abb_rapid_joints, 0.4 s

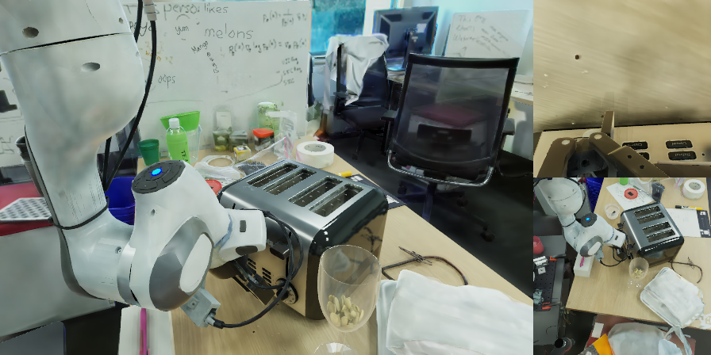R joints 23 36 -12 -141 -23 204 26, 525 157 20, 42 14 -90, -22 97 6, 88. Camera 316 -277 504, 44 77 -45, 86 -51 -3
MoveAbsJ [23.4,36.2,-11.7,-141.0,-23.2,204.2,25.8], vmax, fine, tool0;
g_MoveTo 87.7;

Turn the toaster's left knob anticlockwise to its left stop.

MoveAbsJ [23.1,33.5,-11.2,-142.4,-23.6,202.7,25.7], vmax, fine, tool0;
g_MoveTo 87.8;
